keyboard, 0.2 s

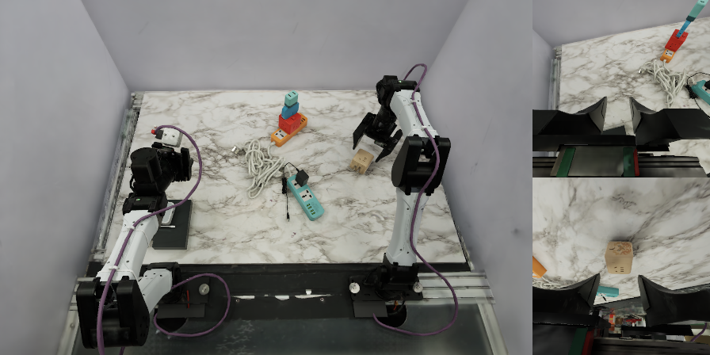R 339 871 594, 0 100 0, 81 0 -59, 78. L -241 777 504, 21 34 92, 97 0 -22, 45. Camera 960, 0 87 49, 100 0 0

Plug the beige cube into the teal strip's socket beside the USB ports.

R> f3 x1
